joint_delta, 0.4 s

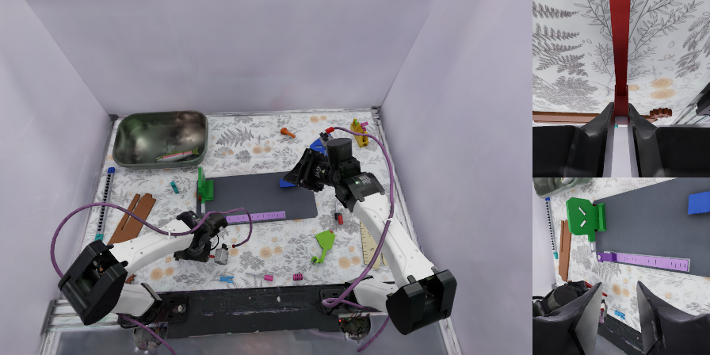R joints 16 75 67 -33 -22 40, 315 -125 235, 57 55 -61, 0 -74 -67, 38. L joints -45 87 47 -61 -12 51, 161 229 47, 1 27 -96, -99 12 2, 12. Camera -81 -27 966, 48 -3 -88, -4 -100 1

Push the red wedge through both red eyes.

R500500500500500500501 L500493509493500500488
